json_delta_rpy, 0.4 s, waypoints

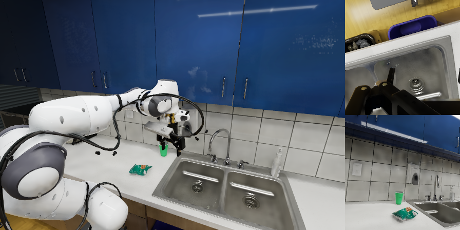R 304 -170 391, 7 -2 -100, 28 96 0, 86. Camera -361 -432 824, 88 34 -32, 36 -93 0

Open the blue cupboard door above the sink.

{"arm": {"position": {"x": 87.3, "y": -74.0, "z": 152.0}, "rotation": {"roll": -8.8, "pitch": -25.5, "yaw": -2.9}}}
